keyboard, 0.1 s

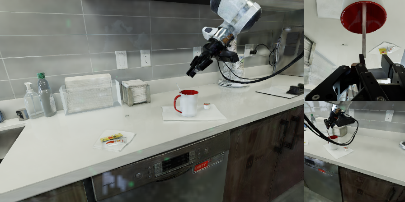R 167 111 710, -68 73 -9, 13 0 -99, 33. Camera 314, -1 31 95, 100 5 0

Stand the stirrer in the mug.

> d7 r8 s7 x1
